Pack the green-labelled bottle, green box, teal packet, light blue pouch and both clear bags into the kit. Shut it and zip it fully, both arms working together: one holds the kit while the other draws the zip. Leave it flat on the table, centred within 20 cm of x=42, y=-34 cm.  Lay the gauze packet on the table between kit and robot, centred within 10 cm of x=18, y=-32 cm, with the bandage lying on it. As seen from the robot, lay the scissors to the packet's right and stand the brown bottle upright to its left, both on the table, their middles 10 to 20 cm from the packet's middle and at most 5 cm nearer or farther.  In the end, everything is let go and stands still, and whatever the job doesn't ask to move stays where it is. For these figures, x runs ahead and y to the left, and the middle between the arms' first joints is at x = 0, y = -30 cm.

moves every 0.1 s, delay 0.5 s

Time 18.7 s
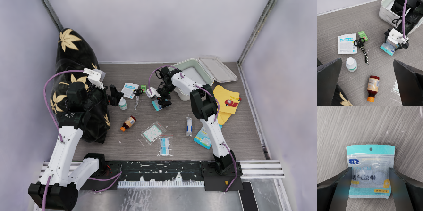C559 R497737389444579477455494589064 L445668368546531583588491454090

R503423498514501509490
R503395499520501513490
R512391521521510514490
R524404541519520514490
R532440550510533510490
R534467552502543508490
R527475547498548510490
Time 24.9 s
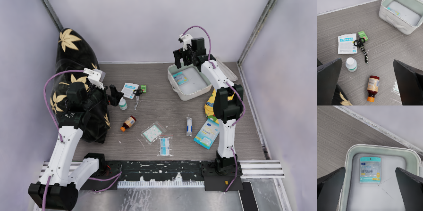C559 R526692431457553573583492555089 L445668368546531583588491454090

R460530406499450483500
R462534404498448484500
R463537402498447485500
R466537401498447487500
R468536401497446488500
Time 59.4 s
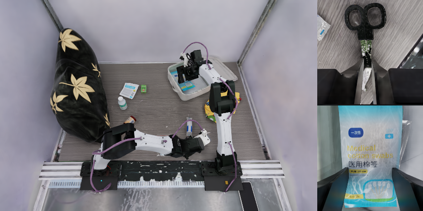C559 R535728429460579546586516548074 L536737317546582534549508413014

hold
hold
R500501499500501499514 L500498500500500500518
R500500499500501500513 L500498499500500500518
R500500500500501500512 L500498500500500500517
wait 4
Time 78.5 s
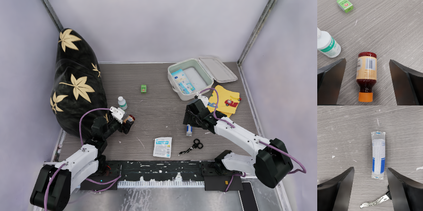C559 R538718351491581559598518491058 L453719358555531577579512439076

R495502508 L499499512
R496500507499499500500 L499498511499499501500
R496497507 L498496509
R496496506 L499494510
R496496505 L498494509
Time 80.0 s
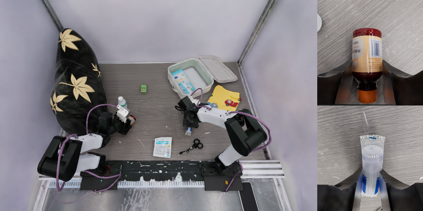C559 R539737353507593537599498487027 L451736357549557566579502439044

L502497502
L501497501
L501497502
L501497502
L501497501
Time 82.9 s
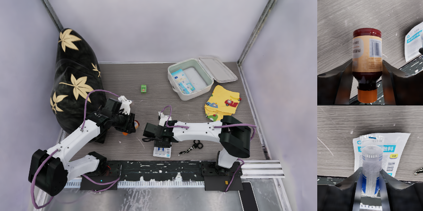C559 R498730321495594535600506498027 L460718336541589522588468464044

R504503503503501496490 L481516445465503529490
R504502503503501496490 L478514460470501525490
R504502503503501496490 L479508473477498521490
R504502503503501496490 L480504479481497517490
R503502502503501497490 L479505479483497516490
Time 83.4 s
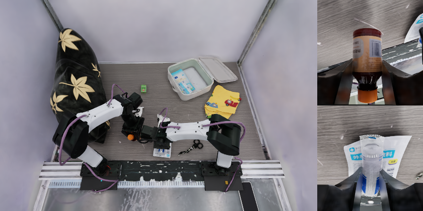C559 R498733321500594534600501496027 L464725321509595471595484475044

R503502501 L478507478484497515490
L478506478485498514490
L478505478487498513490
L478506480488498513490
L478505480489498512490
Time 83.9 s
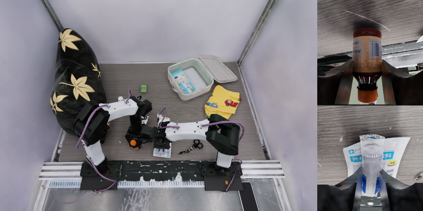C559 R499734322503593536600499495027 L464728318498591458596491475045

L478505481489498512490
L478505481489498512490
L478505481489499512490
L478505481489499512490
L479500481490498511490
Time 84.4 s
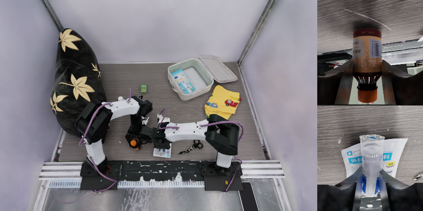C559 R499734322504593537600498495027 L464728317497589455597491476045

L479496481491498509490
L479492481492499508490
L480488482493499507490
L481488482493499507490
L480489482493498507490
L479490479491498508490
L478490477489498509490
L477492476487498510490
L477494476486498512490
L478495477486498512490
L480496478486499512490
L480498478485499513490
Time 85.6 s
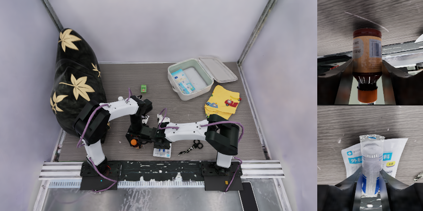C559 R499734322504593537600498495027 L465728319498591459596490475045

L480500479484499513490
L481501480485499513490
L482502482486499512490
L484502484488499511490
L484502486489499510490
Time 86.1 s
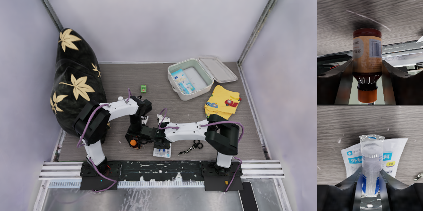C559 R499734322504593537600498495027 L464728318497590456597491476045

L485502487491500510490
L485502488491500509490
L485502488492500509490
L485502488492500509490
L485501488492500509490
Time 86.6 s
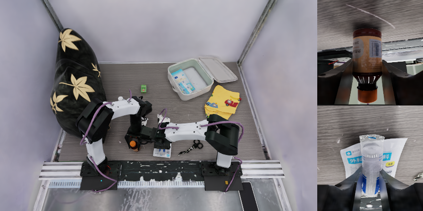C559 R500734322504593537600498495027 L463728316494587450597493477045

L485501488492500509490
L485495488495500506490
L485489489498500504490
L486483489502500501490
L486477489505499498490
L486479487
L484485484496499504490
L483493482491499508490
L482497481489499509490
L483497481489499509490
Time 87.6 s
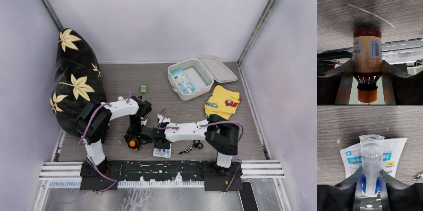C559 R500734322504593537600498495027 L463726317498591458597491476045

L483497481489499509490
L483496481490499509490
L485495483491499507490
L489494488493499506490
L493495492495499504490
L497496495497500502490
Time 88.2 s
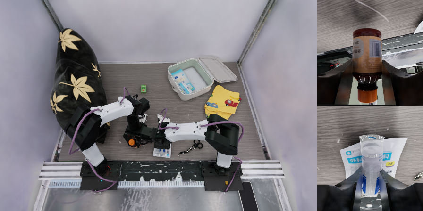C559 R500734322504593537600498495027 L463723317501592461596489476045

L499498498
hold
hold
L502500501
L502500501
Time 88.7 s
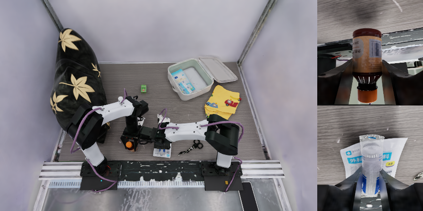C559 R500734322504593537600498495027 L459722313496589455597493477045

L502500501
L502500501
L502500501
L502500501
L502500501
L502500501
L502500501
L502500501
L502500501
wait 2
L501504501498500501490
L501508501496500503490
L501511500494500505490
L501512500494500505490
L500510501495500504490
L500507501496500503490
L501505501497500503490
L500504500497500503490
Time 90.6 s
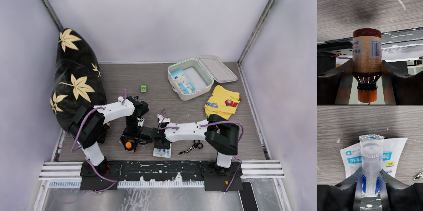C559 R500734322504593537600498495027 L459724313492587450597496477045

L500504500497500502490
L500503500497500502490
L500502500
hold
hold
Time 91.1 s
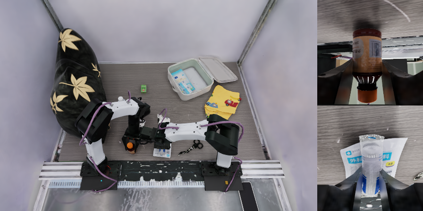C559 R500734322504593537600498495027 L459727313489584447597498477045

hold
R500499500500500500521 L499500499499500501521
R500499500500500500521 L499500499499500501521
R500500500500500500520 L498500499499500501520
L498500499
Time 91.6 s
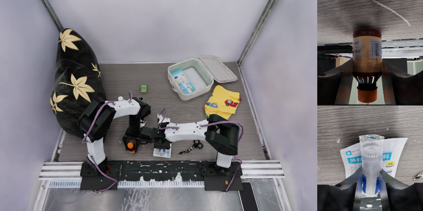C559 R500734322504593537600498495027 L459728313489583446597499477045

L498500499
hold
hold
L500483504511499492500
L502466509521498484500
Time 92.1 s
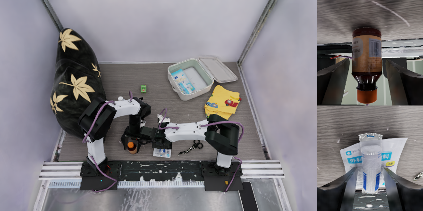C559 R500734322504593537600498495046 L460728313488583445597499478064

R498481502502500507500 L501446514531500475500
R497463505505501514500 L499435517536502471500
R488455532509503516500 L490436516535508473500
R479455559512505516500 L482440516534513477500
R473472582516504509513 L477439520537516481500
R470484594520501503513 L474435524541518484500
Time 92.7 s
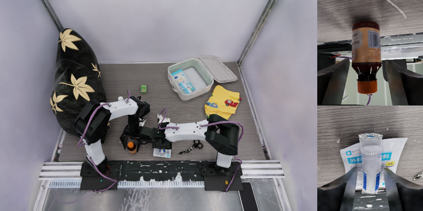C559 R500734322504593537600498495046 L461720315500591458597490478064

R468491593523496498509 L471429526545518489500
R467492593525493496500 L468426527546518494500
R467487596527493496500 L466426527544513499500
R468484599528494496500 L465427528542508503500
R469482601529495495500 L472443524533503504500
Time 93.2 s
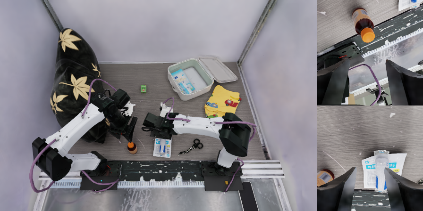C559 R495721340492588547598515490059 L454695319529596499588473461064

R470482601529496493500 L480459521525501503500
R471481600530497493500 L490479516516501503500
R472481599530499493500 L495488513511501502500
R475480598528502496500 L500490512510502501500
R476479597526505499500 L500490513510501500500
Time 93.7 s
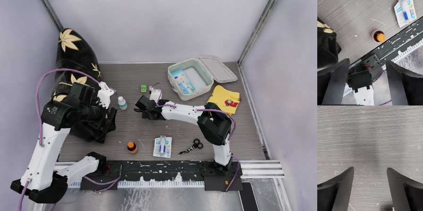C559 R483722371491574566599511501059 L442666327537583542582491444064

R483479578521506502500 L500489513510501500500
R490481558516506503500 L501489513510501500500
R498484534511504502500 L501490513510501500500
R499484521508503503500 L501490513509500499500
R499487514507503502500 L502492511507500499500
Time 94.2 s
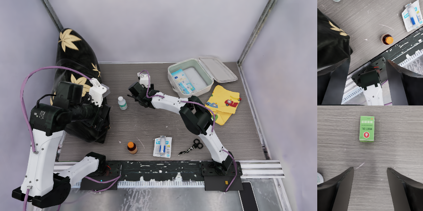C559 R471721404493554584600503507059 L439664327535581546582496443064

R500488512506503503500 L502495508504500499500
R500489512506503503500 L502497505
R499489512505503503500 L501499502
R500491510504503502500
R501494508503502501500
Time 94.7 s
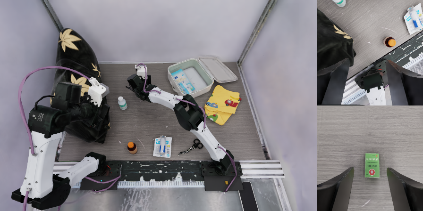C559 R469719417495546589600503504059 L439662329536578551582500443064

R502499504 L501502499
R502502501
R501503500
R501504499
R501503499
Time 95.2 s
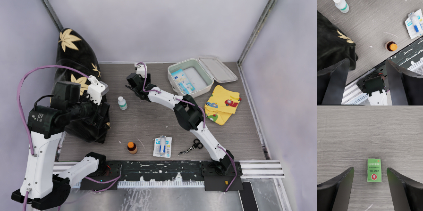C559 R468716419495541591600505503059 L439661331536576554582502443064

R501503499
R500502499
R500502499
R501502499
R500502499
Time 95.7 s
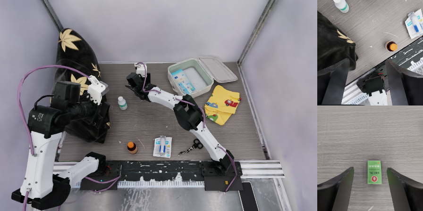C559 R468716419496541591600505502059 L439661331536577553582501443064

R500502499
R500502499
R501502499
hold
R500502499
R500502499
R500502499
R501518501498500498500
R502535504496501496500
R502547504495501495500
R502549504495501495500
R501532503497500497500
R497511503
R494496505
R494495504501500502500
R494495504
R495495504
R497495502
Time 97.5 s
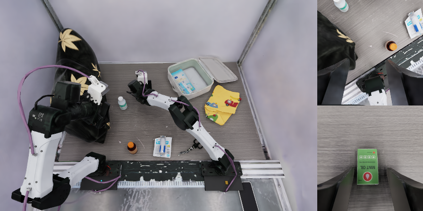C559 R471736419501548588600496501059 L439661331536577553582501443064

R497495502
R497495501501500501460
R498496501501500501460
R499498500500500501460
R500499501500500501469
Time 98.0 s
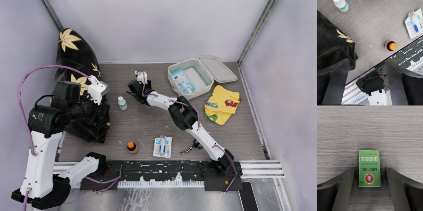C559 R470736420500547588600497501059 L439661331536577553582501443064

R499499500500500501469
R499499500500500501469
hold
hold
hold
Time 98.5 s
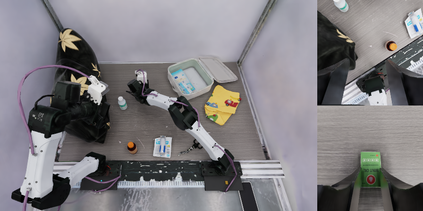C559 R469735420500547588600497501031 L439661331536577553582501443064

R499500500500500500471
R499500500500500500471
R501478500502500503471
R502456501504500505490
R519435507506501506490
R536415513507502507490
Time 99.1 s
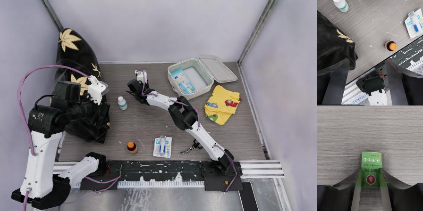C559 R470734420500547588600498501029 L439661331536577553582501443064

R556408522509502507490
R568410531510502506490
R575428532509501504490
R574446530508499501490
R571459526508497499490
R570461525509497498490
R569459526511497498490
R569455528512497498490
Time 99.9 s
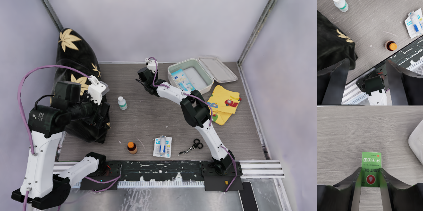C559 R491711429503542591600504495029 L439661331536577553582501443064

R569463528512497496490
R570473528511497495490
R562501524506497494490
R551524520501496493490
R527549514496495493490
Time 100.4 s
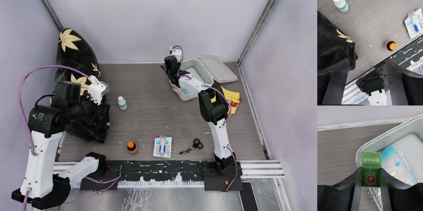C559 R523706440508540591600501491029 L439661331536577553582501443064

R507576508491494493490
R493579502489494494490
R491565499491495496490
R492533500497496497490
R492509503501496499490
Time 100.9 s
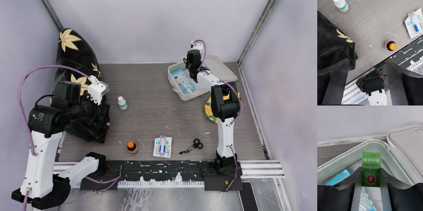C559 R552707450514536592599497487029 L439661331536577553582501443064

R492498504503496499490
R492497504503496499490
R493497504503497499490
R493497504503497499490
R493497504503497499490
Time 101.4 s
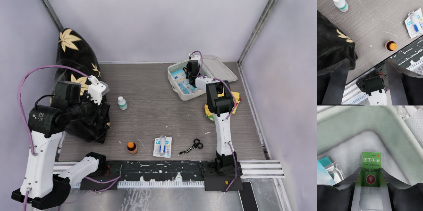C559 R552733449513549586599490490029 L439661331536577553582501443064

R493497504503497499490
R493497503503497499490
R494497502
R495498501
R498500500
hold
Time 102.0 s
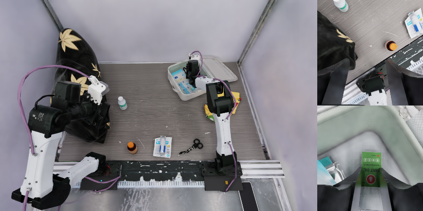C559 R552733449512549587599490492029 L439661331536577553582501443064

R502502498
R502503498
R502503498
R502503498
R502503498
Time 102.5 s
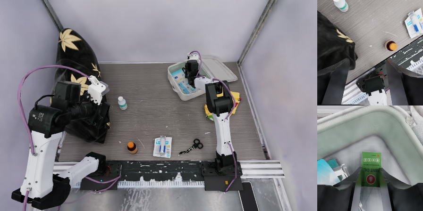C559 R550731451510546588599490494029 L439661331536577553582501443064

R502503498
R501503498
R501501499
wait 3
R501500500500501500515
R501500500500501500515
R501500500500501500514
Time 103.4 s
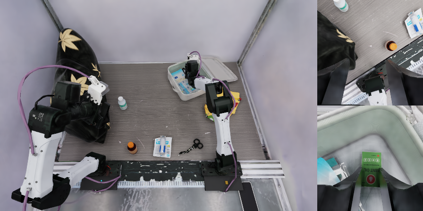C559 R550732450510546588599489494029 L439661331536577553582501443064

hold
hold
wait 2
R501478500503501501500
R500457499507500502500
R493427495512499503540
